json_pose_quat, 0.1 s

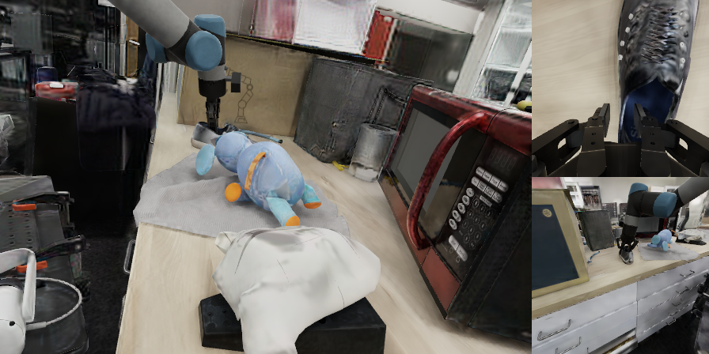R 517 383 59, 18 21 -96, -17 -96 -24, 28. Camera 379 -552 297, 31 88 -36, 95 -26 18
{"arm": {"position": [0.517, 0.383, 0.059], "rotation": [0.112, -0.986, 0.097, -0.079], "gripper": 0.028}}

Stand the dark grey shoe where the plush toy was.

{"arm": {"position": [0.517, 0.383, 0.055], "rotation": [0.110, -0.986, 0.096, -0.076]}}
